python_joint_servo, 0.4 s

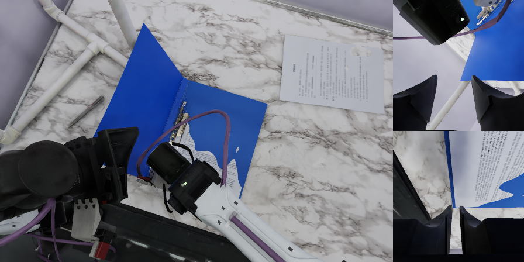R joints 64 106 75 -60 1 -24, 145 -41 61, 0 -1 -100, 100 -4 0, 14. L joints -56 55 72 -67 -8 99, 184 136 293, 47 -46 -75, -30 72 -62, 55. Camera 129 -11 748, 23 7 -97, 29 -96 0
right.servo_j([1.118, 1.847, 1.316, -1.045, 0.014, -0.416])
right.gripper.move(0.014)
left.servo_j([-0.984, 0.955, 1.262, -1.167, -0.136, 1.723])
left.gripper.move(0.055)

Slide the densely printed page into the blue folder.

right.servo_j([1.074, 1.841, 1.301, -1.042, 0.013, -0.364])
left.gripper.move(0.054)
